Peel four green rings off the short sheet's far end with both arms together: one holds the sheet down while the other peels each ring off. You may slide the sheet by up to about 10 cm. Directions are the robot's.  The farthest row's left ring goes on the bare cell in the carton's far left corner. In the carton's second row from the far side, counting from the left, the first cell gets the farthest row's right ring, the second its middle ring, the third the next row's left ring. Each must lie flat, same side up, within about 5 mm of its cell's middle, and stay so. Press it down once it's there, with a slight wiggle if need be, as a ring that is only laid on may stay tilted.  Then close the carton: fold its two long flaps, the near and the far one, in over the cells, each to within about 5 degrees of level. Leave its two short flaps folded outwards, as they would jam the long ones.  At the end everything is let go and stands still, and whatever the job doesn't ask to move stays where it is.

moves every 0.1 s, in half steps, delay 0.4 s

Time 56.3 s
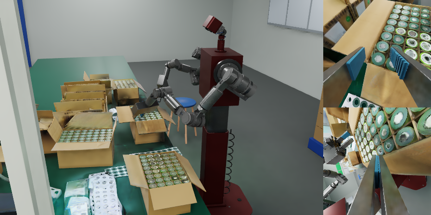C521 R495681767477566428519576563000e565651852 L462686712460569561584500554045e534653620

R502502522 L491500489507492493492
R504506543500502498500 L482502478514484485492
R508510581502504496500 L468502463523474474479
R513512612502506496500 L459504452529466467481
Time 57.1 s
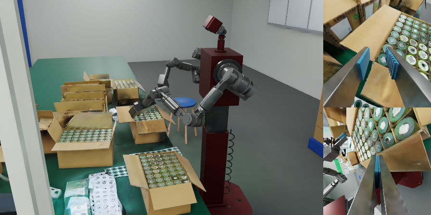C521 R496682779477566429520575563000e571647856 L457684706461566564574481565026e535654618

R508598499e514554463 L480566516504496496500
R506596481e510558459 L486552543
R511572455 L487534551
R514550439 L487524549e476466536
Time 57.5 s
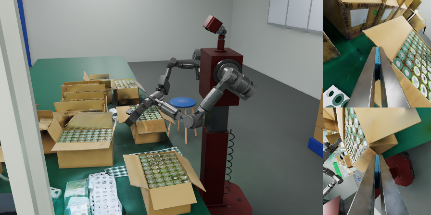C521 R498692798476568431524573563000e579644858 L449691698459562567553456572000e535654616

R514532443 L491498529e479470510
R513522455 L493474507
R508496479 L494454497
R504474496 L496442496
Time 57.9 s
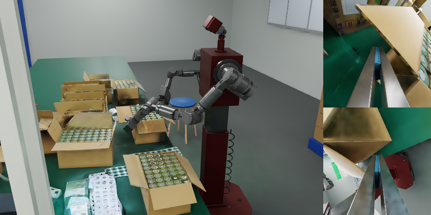C521 R499709792476568431524573563000e581653851 L446703706460562568552454573000e534652622

R502460502 L504436498
R502452504 L512434499e487484471
R504444504 L532444505e493496467
R503440506e501486512 L547452513
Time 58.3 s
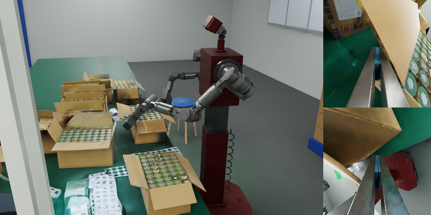C521 R501712784476568431524573563000e582655849 L446698708460562568551454572000e531649623

R499434506e495486512 L560474522
R496428502 L566490527
R482428494 L564510527
R467432489 L559522528
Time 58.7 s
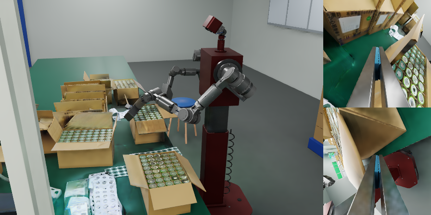C521 R503701785476568430525573563000e582651852 L449683709459561568551454573000e530648617

R450446481504502500500 L546528523
R438460474506504499500 L530528517e530530523
R430484473519512496500 L518524516e527526527
R426502474529520491500 L514526518
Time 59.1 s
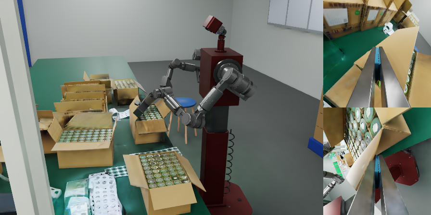C521 R500686785476568431525573563000e577648855 L462681715459561568552454572000e535654617

R438516478519512496500 L513524515
R452526479 L511522513
R474530483 L505512507
R485524484 L502504502
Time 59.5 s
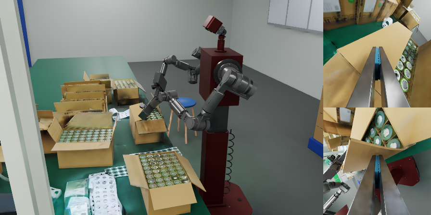C521 R487680780475575439533566568000e560648853 L469687718459561568552454572000e540660620

R491524487
R493526485
R495526485
R495524487 Le507504509
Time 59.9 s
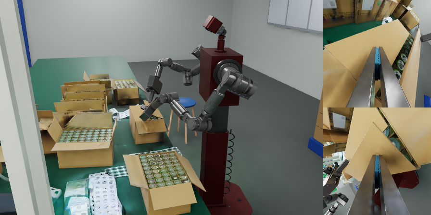C521 R479686776474579444536562570000e550650847 L470689720459561568552455572000e542661622

R497514494 Le507504509
hold
hold
hold
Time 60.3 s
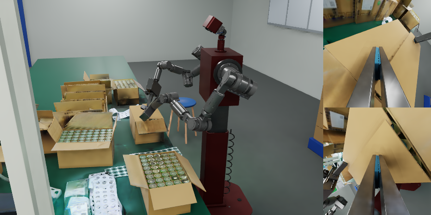C521 R477690773473578444536562570000e550652845 L470689721458561568552455572000e542661622

R499478510 L503476488
R498456520 L506452477
R495438552500500500536 L512438443500500500536
R494426578500500500536 L517430411500500500536
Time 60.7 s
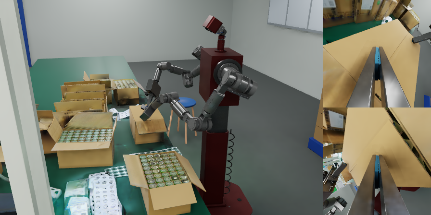C521 R477691772473578444536562570000e550653845 L470689721459561568552455572000e543662623

R496444564500500500532 L514450425498500500532
R498466540500500500514 L507470452498500500514
R500486518 L504486478500500500505e506506497
R499496506 L499498492e509508507
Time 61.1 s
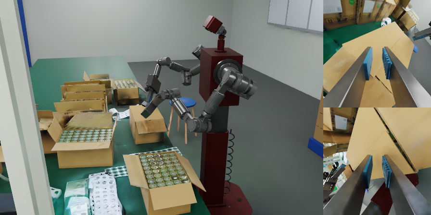C521 R477682780474579444536562570027e549649847 L473681712460561568552454572027e542661618

hold
hold
hold
hold
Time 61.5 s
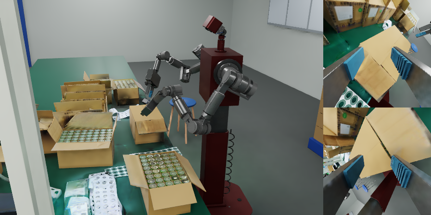C521 R477676788474579445536561570049e549645851 L474674703460562567552455573049e541661611

hold
hold
hold
hold
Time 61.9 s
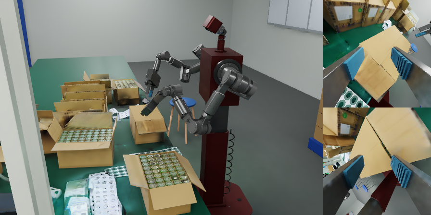C521 R477676787474579444536561570049e549645851 L474674703460562567552455573049e541661611

hold
hold
hold
hold
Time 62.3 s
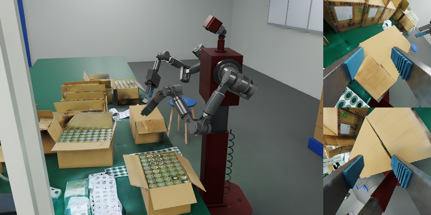C521 R477676787474579444536561570049e549645851 L474674703460562567552455573049e541661611

hold
hold
hold
hold
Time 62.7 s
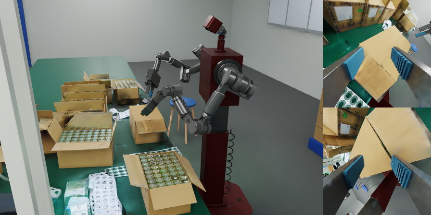C521 R477676787474579444536561570049e549645851 L474674703460562567552455573049e541661611

done
